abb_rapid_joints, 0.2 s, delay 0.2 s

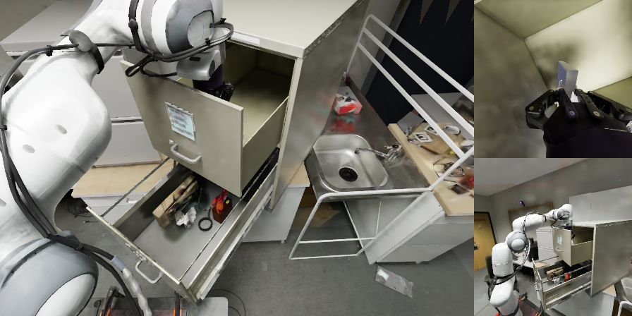R joints -39 6 13 -72 -1 81 121, 513 -270 598, 4 0 -100, 53 -84 2, 21. Camera 8 -340 1006, 66 1 -75, 0 -100 0
MoveAbsJ [-39.5,6.3,12.7,-72.4,-0.8,81.2,120.7], vmax, fine, tool0;
g_MoveTo 21.2;

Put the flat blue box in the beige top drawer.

MoveAbsJ [-39.0,7.2,12.7,-72.4,-1.6,79.7,122.4], vmax, fine, tool0;
g_MoveTo 0.5;
